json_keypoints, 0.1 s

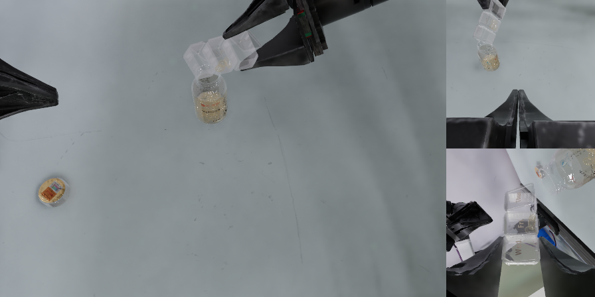R 397 -45 154, 0 90 -43, -36 -40 -84, 38. L 302 146 209, 18 -96 -23, -98 -18 1, 0. Camera 96 -14 459, 48 0 -88, -6 -100 -3
{"right": {"points": [397.0, -153.6, 205.7, 408.0, -33.8, 178.1, 387.0, -56.9, 129.7]}, "left": {"points": [281.2, 260.3, 236.5, 292.5, 143.7, 208.7, 312.2, 147.4, 208.6]}}

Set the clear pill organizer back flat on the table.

{"right": {"points": [380.9, -153.4, 218.0, 384.7, -39.8, 178.4, 383.8, -47.9, 160.1]}, "left": {"points": [281.3, 260.4, 236.6, 292.4, 143.8, 208.9, 312.1, 147.4, 208.8]}}
